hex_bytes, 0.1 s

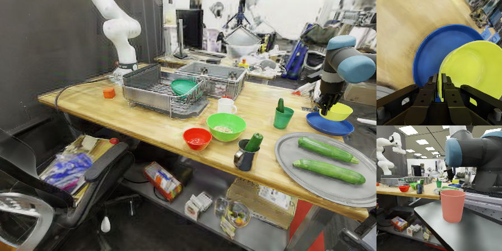R 604 366 700, 27 96 8, 91 -29 28, 6. Camera 454, 1 54 84, 100 -2 0

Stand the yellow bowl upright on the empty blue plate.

8037FB7FE800800800FFF
